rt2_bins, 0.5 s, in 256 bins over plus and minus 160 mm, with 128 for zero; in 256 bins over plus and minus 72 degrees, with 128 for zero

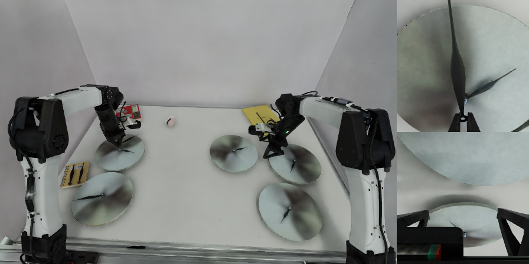R 440 -240 63, 1 40 -92, -100 5 2, 96. L 423 365 70, 2 0 -100, -78 -62 -2, 9. Camera -148 9 691, 73 3 -69, 5 -100 1

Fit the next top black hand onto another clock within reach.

0 127 128 128 128 128 128 0 125 129 117 129 132 129 255
